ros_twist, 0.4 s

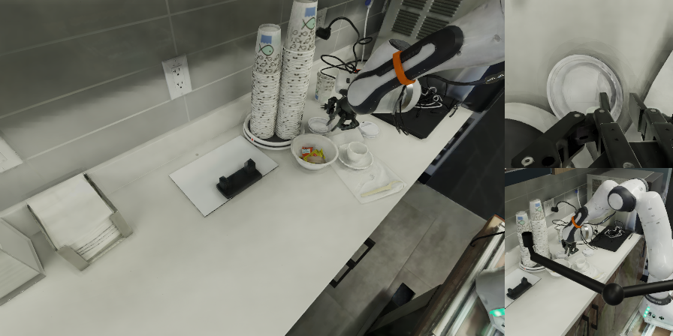R 643 -88 46, 34 0 -94, -94 2 -34, 26. Camera 269 607 620, 50 -43 -75, -63 -78 3

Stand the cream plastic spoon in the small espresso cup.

twist: {linear: {x: -0.101, y: 0.036, z: 0.095}, angular: {x: -0.11, y: 0.12, z: -0.12}}
gripper: {position: 0.025}
